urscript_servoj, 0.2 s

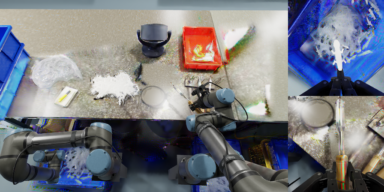R joints -79 -72 -145 -35 101 -27, 370 -266 868, 30 24 -92, 63 -77 0, 29. L joints 9 -175 -97 3 90 -214, 56 779 296, 0 0 -100, -74 -67 0, 1. Camera -80 20 1813, 47 2 -88, 4 -100 -1
servoj([-1.3806, -1.2513, -2.5311, -0.6075, 1.7566, -0.4748]) # right
rq_move(171) # right
servoj([0.1494, -3.0576, -1.6861, 0.0579, 1.5687, -3.7338]) # left
rq_move(253) # left

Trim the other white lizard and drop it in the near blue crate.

rq_move(255) # right
servoj([0.1698, -3.2012, -1.6458, 0.1615, 1.5684, -3.7238]) # left
rq_move(255) # left
